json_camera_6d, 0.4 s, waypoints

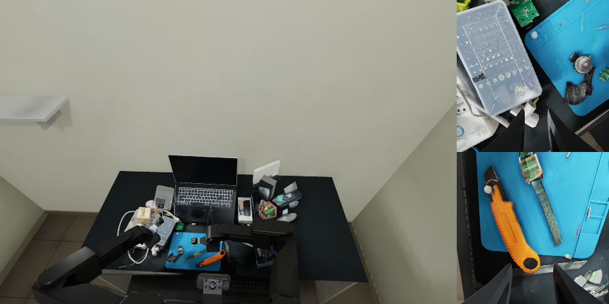R -81 496 1125, -7 69 72, -5 -73 69, 38. L -372 455 1132, 24 46 85, 77 45 -45, 21. Camera 1257, -2 -69 -72
{"right": {"position": [-0.081, 0.496, 1.125], "rotation": [-0.996, -0.011, -0.085, -0.050, -0.727, 0.685], "gripper": 0.038}, "left": {"position": [-0.372, 0.455, 1.132], "rotation": [0.591, -0.767, 0.249, 0.771, 0.446, -0.455], "gripper": 0.021}}

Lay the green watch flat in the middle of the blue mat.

{"right": {"position": [-0.063, 0.488, 1.109], "rotation": [-0.995, -0.067, -0.079, -0.004, -0.733, 0.680], "gripper": 0.038}, "left": {"position": [-0.372, 0.455, 1.132], "rotation": [0.591, -0.767, 0.250, 0.771, 0.447, -0.454], "gripper": 0.022}}
